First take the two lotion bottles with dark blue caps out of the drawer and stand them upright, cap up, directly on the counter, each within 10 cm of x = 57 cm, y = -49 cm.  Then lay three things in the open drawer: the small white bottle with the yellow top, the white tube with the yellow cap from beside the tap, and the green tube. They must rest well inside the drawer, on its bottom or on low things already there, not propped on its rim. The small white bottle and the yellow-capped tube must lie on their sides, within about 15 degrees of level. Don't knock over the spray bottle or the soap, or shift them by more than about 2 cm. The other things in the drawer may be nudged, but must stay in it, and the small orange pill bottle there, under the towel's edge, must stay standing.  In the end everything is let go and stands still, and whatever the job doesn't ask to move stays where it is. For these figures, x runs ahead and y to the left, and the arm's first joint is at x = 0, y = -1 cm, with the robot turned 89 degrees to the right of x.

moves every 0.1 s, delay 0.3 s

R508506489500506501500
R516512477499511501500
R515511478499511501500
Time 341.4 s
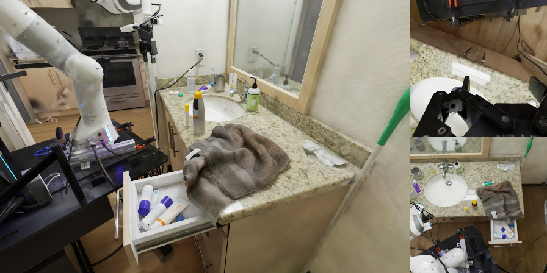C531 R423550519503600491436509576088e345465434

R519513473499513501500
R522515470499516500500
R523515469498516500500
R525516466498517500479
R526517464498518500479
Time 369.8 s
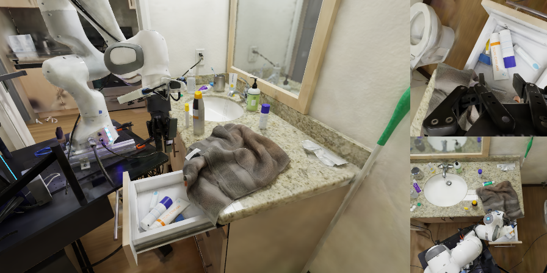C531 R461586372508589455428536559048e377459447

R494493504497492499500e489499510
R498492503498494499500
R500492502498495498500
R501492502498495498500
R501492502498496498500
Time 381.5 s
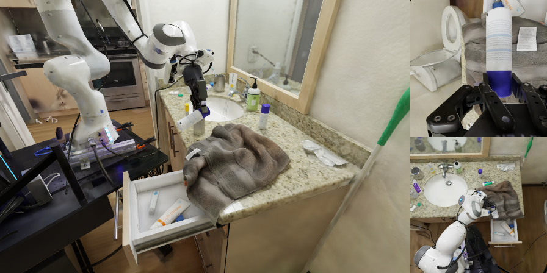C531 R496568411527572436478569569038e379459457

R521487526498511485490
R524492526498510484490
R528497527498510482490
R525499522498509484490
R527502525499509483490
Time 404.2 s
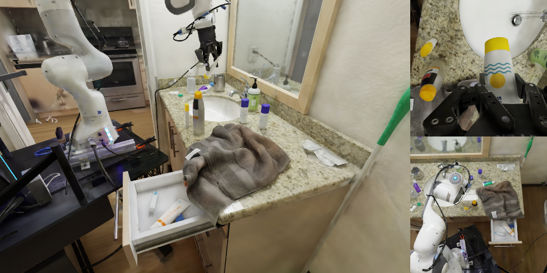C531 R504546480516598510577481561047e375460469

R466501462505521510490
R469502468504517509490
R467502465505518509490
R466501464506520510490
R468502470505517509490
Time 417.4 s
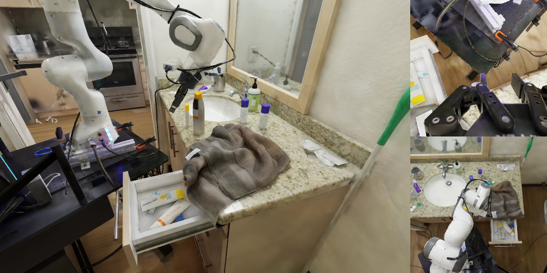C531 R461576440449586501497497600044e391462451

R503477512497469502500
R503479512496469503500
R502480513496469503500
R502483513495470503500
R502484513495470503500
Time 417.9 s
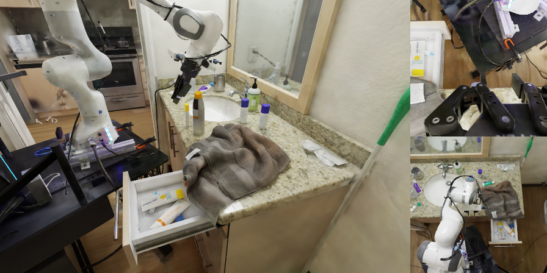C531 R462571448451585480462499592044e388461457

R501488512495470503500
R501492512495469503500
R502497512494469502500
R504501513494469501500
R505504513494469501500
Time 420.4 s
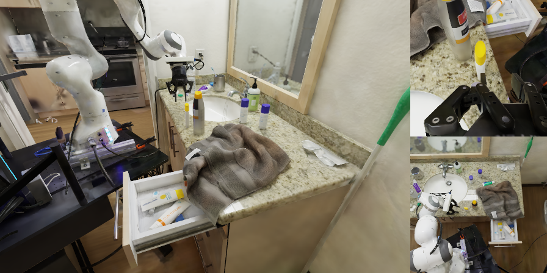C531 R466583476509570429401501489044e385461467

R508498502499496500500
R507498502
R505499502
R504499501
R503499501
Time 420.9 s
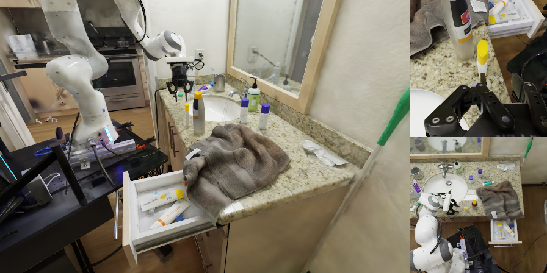C531 R467583476511570429401502486044e386461467

R503499501
hold
hold
hold
hold
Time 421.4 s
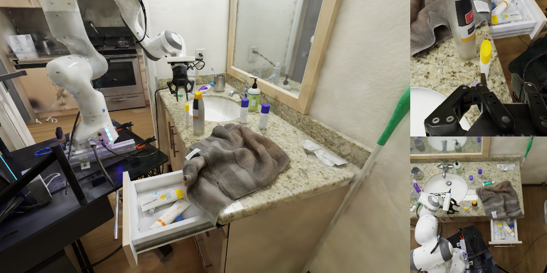C531 R468583476512570429401501485044e386461467

hold
R500504502499497500500
R500507505498495500500
R500510506498494500500
R499511506498494500500
R498511505498494500500
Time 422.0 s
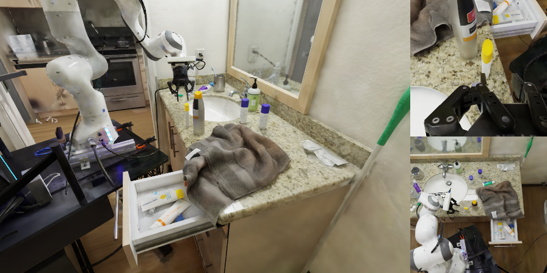C531 R469583477513569429402501482044e387461467

R498511505499495499500
R497511505499495499500
R497510504499496498500
R496508503499497498500
R496506502
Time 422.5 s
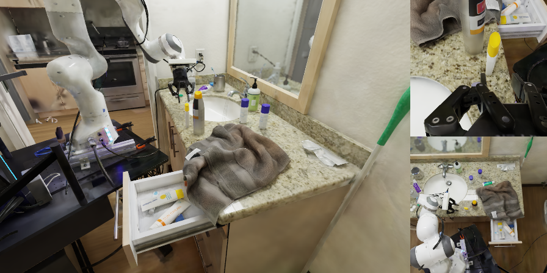C531 R470586479518568429403499475044e390462467

R495504500
R495502500
R496502499
R496502499
R496501499
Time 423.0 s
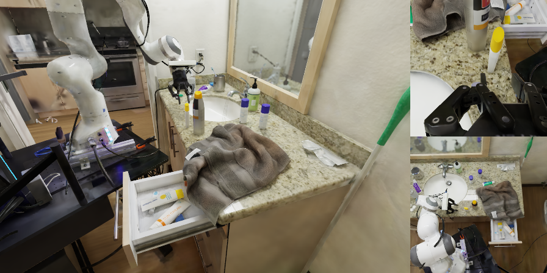C531 R470587480520567429404498471044e392462467

R497501499
hold
R501498498
R501498498
R501497498
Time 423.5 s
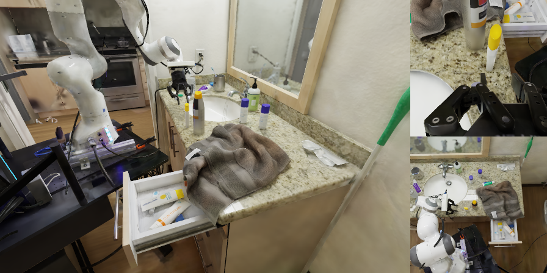C531 R469589480521567429404500471044e392462467

R501497498
R500498499
hold
hold
hold
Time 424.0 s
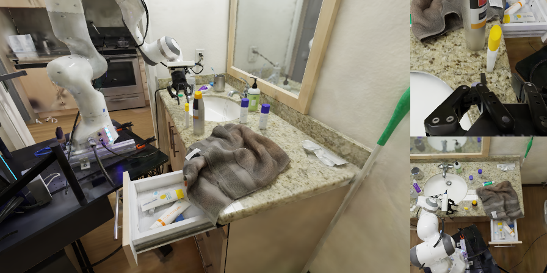C531 R469588480521567429404500472044e392462467

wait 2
R503502493496500499500
R505505486492500498500
R507508477488501497500
R508514473485502497500
R508518473487503497500
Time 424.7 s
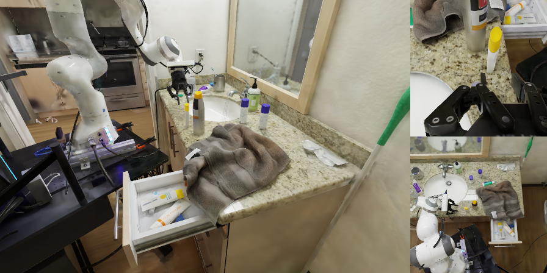C531 R469588479523565428404501470044e392462467

R509520475489503498500
R509519479493502499500
R509516481495502499500
R508513484497502499500
R507511485497502499500
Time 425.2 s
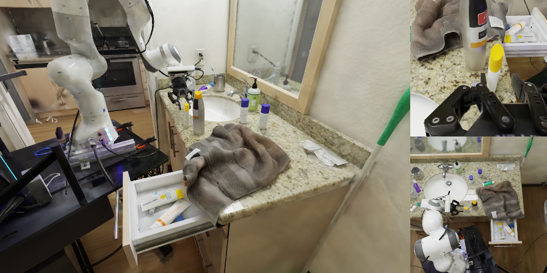C531 R472591467526553419405500470044e401465464

R505510487
R504510488
R503509491
R502508495
R501507497
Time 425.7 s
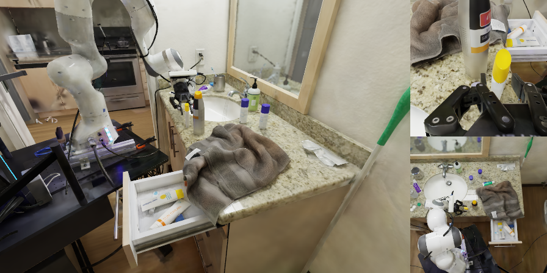C531 R475593462526551418405500470044e405467463

R500507499
R500506499500501500460
R500506499500501500460
R501506499500501500460
R501505499500501500469
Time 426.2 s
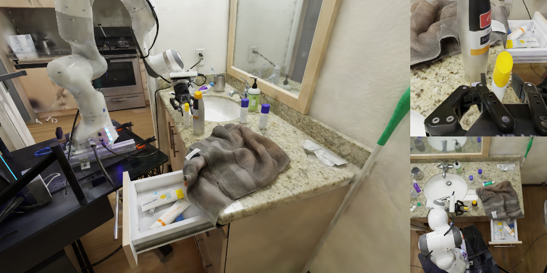C531 R475594460525550417404500471043e406467462

R501503500500501500479
R500503501500501500479
R500503501500501500479
R500503502
R500503502
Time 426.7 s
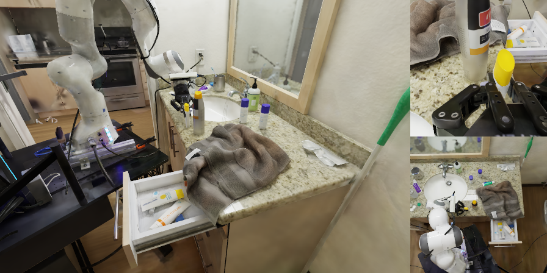C531 R475595460525550417404500471022e406468462

R500503502
R500503502
R500498503
R499494504
R499486506
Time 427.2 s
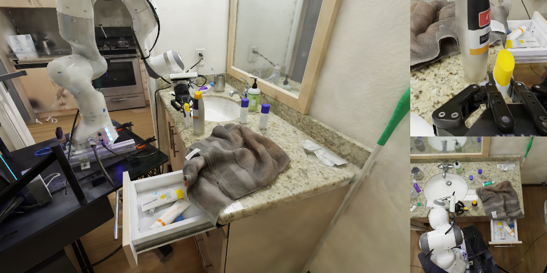C531 R475595460525550417404500472021e406467462

R499478507
R498463507
R496450507
R496454505
R496464503
R494477501
R493487499
R494491498
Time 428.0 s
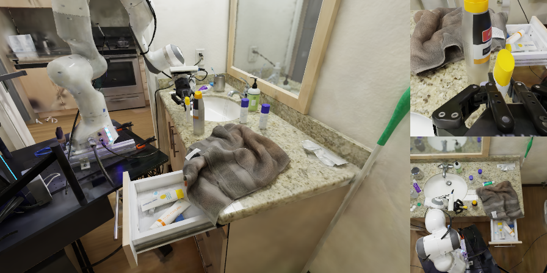C531 R476586462525550417404501472021e401465464

R497492498
R499494499
R500496500
hold
hold
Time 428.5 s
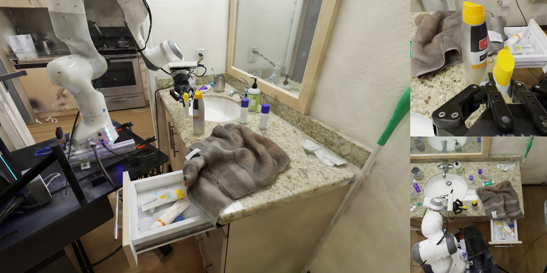C531 R475583462524550417404500472021e395463465

hold
hold
hold
hold
hold
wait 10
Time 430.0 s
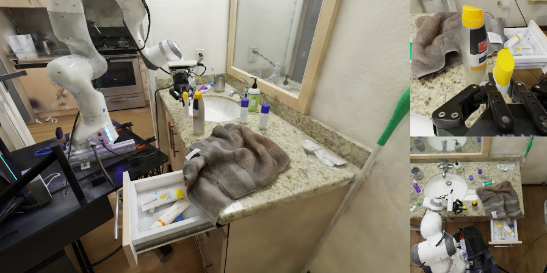C531 R474582462525550417404500472021e393463465

hold
hold
hold
hold
hold
R499484494501502503490
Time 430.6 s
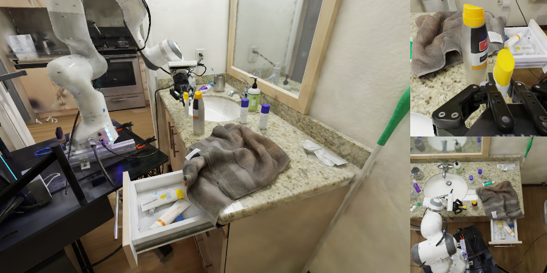C531 R475582462525551417404500472021e392462465

R498468489503505505490
R497448483504508508490
R497432479506509508490
R495427475507510509490
R492427472508511509490
R489438468510513510490
R488450466511514511490
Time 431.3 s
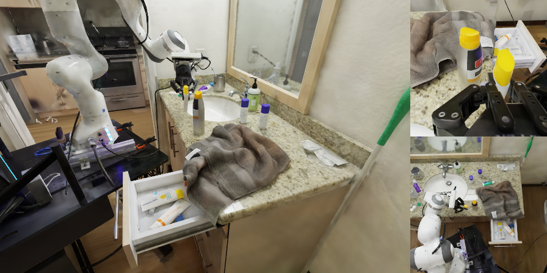C531 R474571458512557418402493481021e385461466

R487468464513515511490
R488482464515517511490
R488494464517518511490
R489500464518518511490
R491508465519518510490
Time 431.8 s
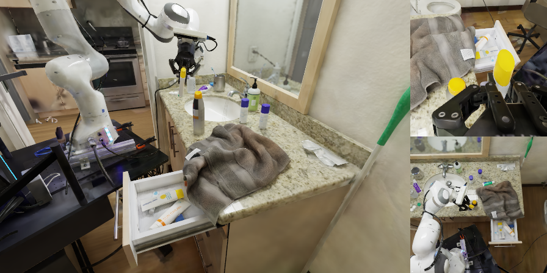C531 R472552445488569429402482499021e374459466

R492513466519518509490
R492518466520518507490
R493520466520518506490
R493521466520518504490
R494521466520518502490
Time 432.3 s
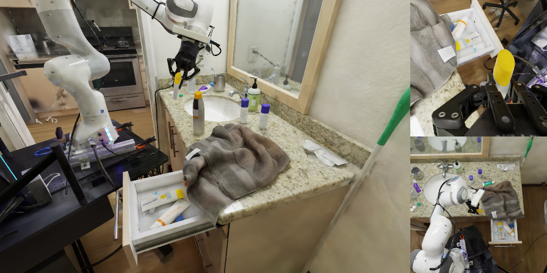C531 R468555430466581452406470517021e379459461

R496522466520518500490
R498522466520518498490
R499523465520518496490
R499523464519518495490
R499523464519518493490
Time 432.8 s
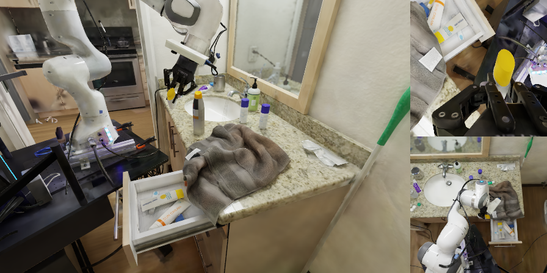C531 R464562417455587480413462531021e385460454

R499523463518518492490
R500523463517518490490
R500524462515518489490
R500524462514519488490
R500524462513519488490
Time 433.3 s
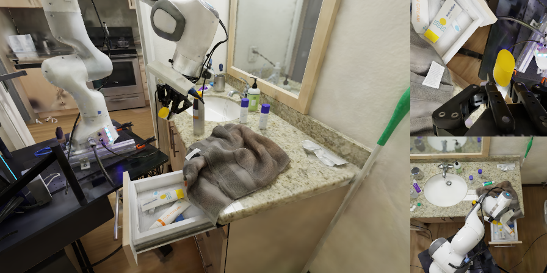C531 R461571403461591512419460543021e390462444

R499523461512519487490
R500523461511519486490
R499523460509520485490
R499524460508520485490
R499524460506520485490
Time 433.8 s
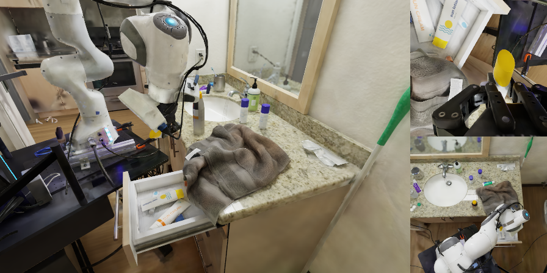C531 R459580388481591536427462557021e392464434

R498525460505520485490
R498529464503518486490
R498533467502517488490
R498539474501514490490
R498544480501512492490
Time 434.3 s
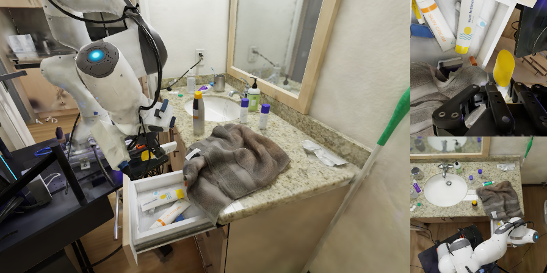C531 R458590371513588546440470574021e392468424

R498535488500508494490
R498537491500505495490
R498539492499505496490
R498531495499503497490
R498534496499503497490
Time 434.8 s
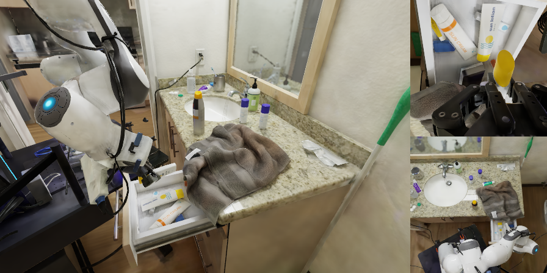C531 R458603363528585545449474582021e394473416

R499536497499502497490
R499539497
R499540499
R500530499
R502526498
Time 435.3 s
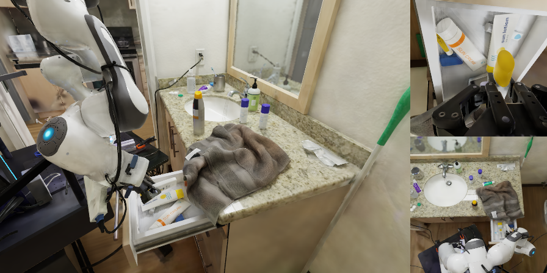C531 R457617361533584543453475585021e397478409

R503522497
R503518496
R502517497
R501516497
R501514497
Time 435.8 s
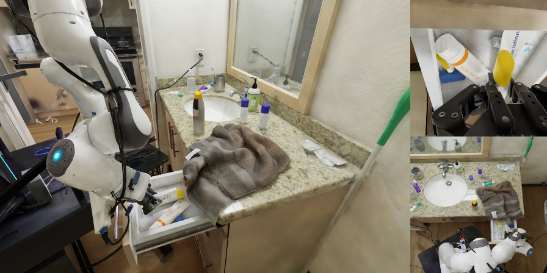C531 R457627361533584543453475585021e399483404

R501512498
R501511498
R501511498
R501512498
R501510498
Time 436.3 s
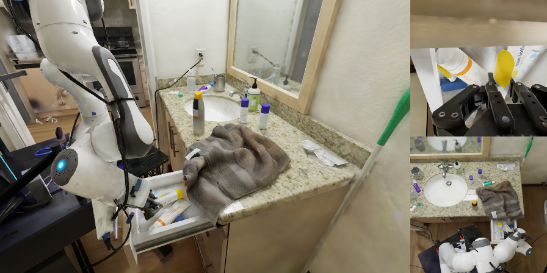C531 R457631361533584543453475585021e400486402

R501507498
R501504498
R501502498
R501502498
hold
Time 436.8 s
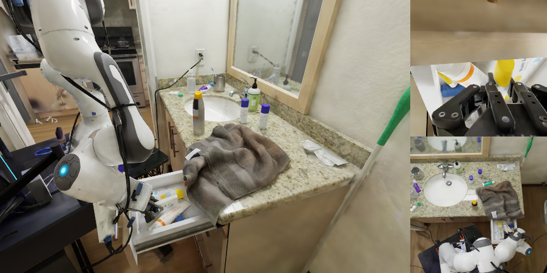C531 R457634361533584543453475585021e401488401

hold
hold
hold
hold
hold
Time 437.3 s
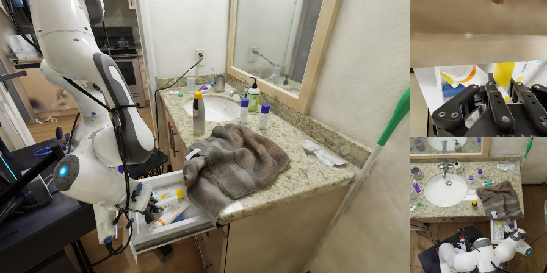C531 R457635360534584542452477585021e401488400

hold
R500499500500500500514
R500499500500500500514
R500499500500500500514
R500499501500500500507
hold
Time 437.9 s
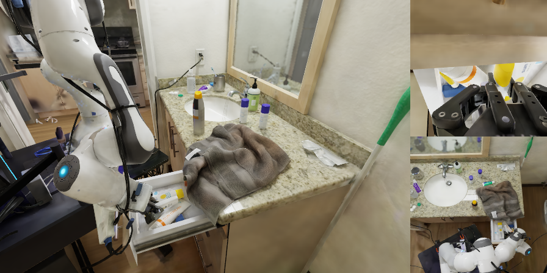C531 R457635360534584542452477585025e401488400

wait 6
R498492499
R496484497
R498472498500499501500
R499462500500497501500
R504451508500492501500
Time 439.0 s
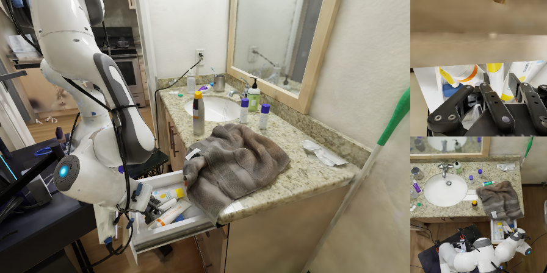C531 R457634360534584542452477585035e401488401

R506444515500488502500
R513438524499484503500
R519435530498481504500
R523435535497479505500
R525436536497477505500
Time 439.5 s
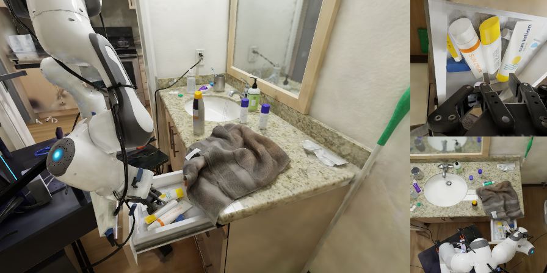C531 R461621359534584543445480581035e399482406

R527440536496476505500
R527444534496476505500
R529453534495475506500
R531459533494475506500
R530471531493476506500
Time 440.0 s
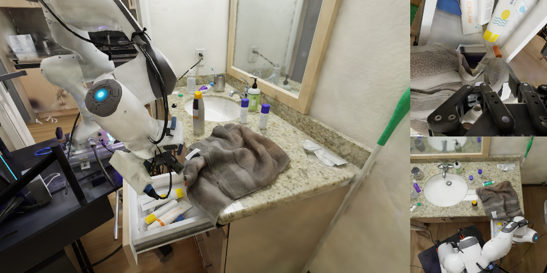C531 R475595373520586547423484561035e398473418

R529479528493477506500
R521486521494482506500
R522491519494482505500
R524495519494482505500
R523498516494483505500
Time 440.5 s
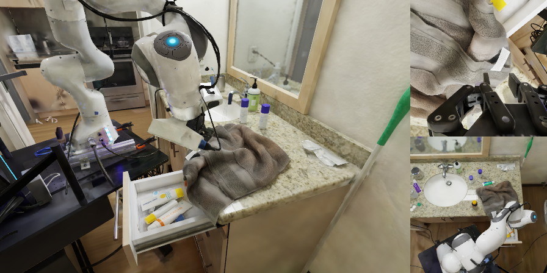C531 R490583387505589544408487536035e401472424

R526500518494483505500
R529501518493482505500
R527501516493483505500
R530501518492483504500
R531501518492483504500
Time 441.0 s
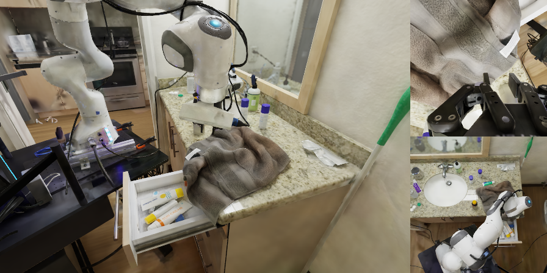C531 R500580397496592538402488517035e407473427

R531501517492483504500
R532501518491483504500
R534502518490483504500
R535502519490484503500
R536503519490485503500
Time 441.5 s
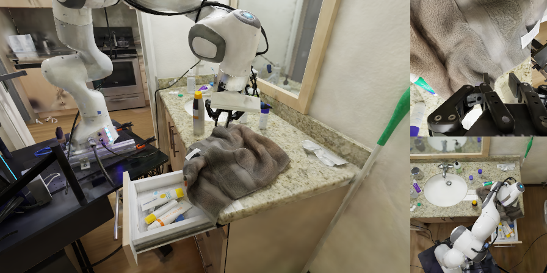C531 R512579408489595528401489497035e414477429

R537503519489486503500
R538504519489486502500
R528504511491490503500
R528506511491491502500
R530507511490491502500
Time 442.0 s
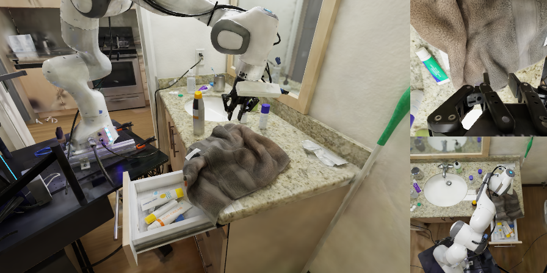C531 R526579419485598516403489477035e422482432

R535508516489490501500
R529507513490492502500
R530508514490493501500
R532509513489493501500
R533509513489493500500
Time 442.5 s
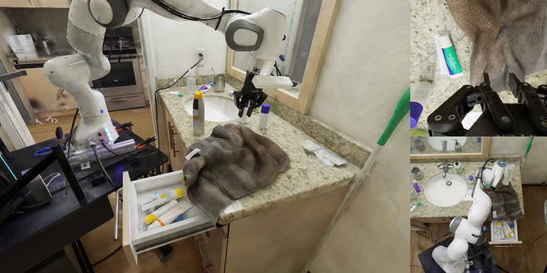C531 R535580427485599506407488465035e429488436

R528509510490495501500
R525509508490496501500
R521508504491498501500
R519507502491498500500
R517507500492499500500
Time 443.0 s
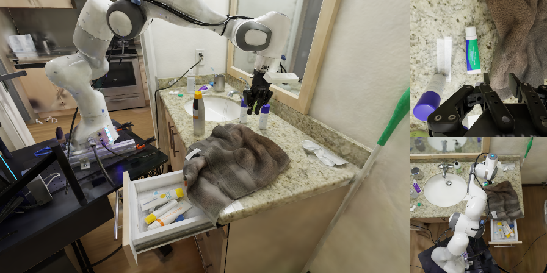C531 R546582435487599497411487456035e436495441

R514506499492499501500
R512505498492500501500
R511505497493500501500
R510505497493500501500
R509504497493500501500
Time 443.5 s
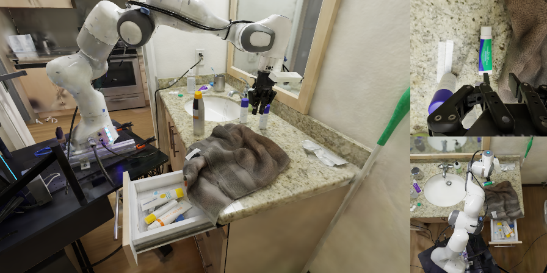C531 R552584440489599492413487452035e440501444

R508504496493500501500
R505503495493500501500
R503503494494501501500
R502502492494501502500
R501502492494501502500
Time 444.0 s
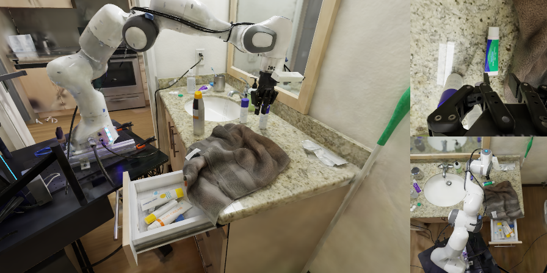C531 R555585441490599491414487451035e442504446

R501502492494501502500
R501502493494501501500
R501502495495501501500
R501502497497501501500
R500501498
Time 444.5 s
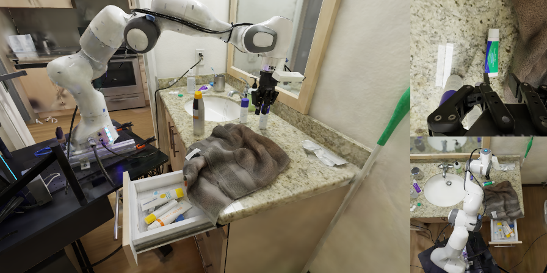C531 R555585440490599488414485451035e443506447

hold
hold
hold
hold
hold
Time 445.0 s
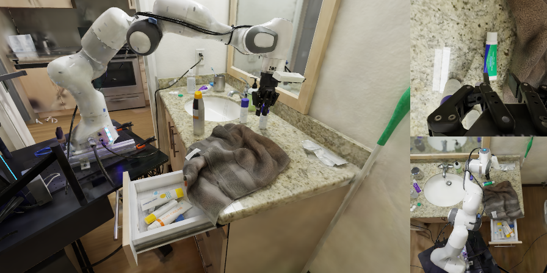C531 R555586439489598485414483452035e444508448

hold
R501506496
R502513491501500499500
R504522484
R507529479501500497500
R509534477501499496500
R509536478501498496500
R506535482501497497500
